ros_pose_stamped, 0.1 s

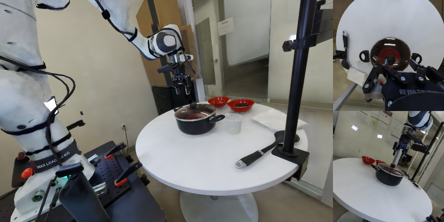R 601 -1 234, -3 -2 -100, 2 100 -2, 78. Camera 128 -522 399, 51 80 -33, 77 -59 -23
pose: {position: {x: 0.6011, y: -0.0012, z: 0.2340}, orientation: {x: -0.012, y: -1.000, z: 0.009, w: 0.017}}
gripper: {position: 0.0779}

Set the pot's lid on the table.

pose: {position: {x: 0.6260, y: -0.0128, z: 0.2240}, orientation: {x: -0.003, y: -1.000, z: 0.005, w: 0.008}}
gripper: {position: 0.0781}
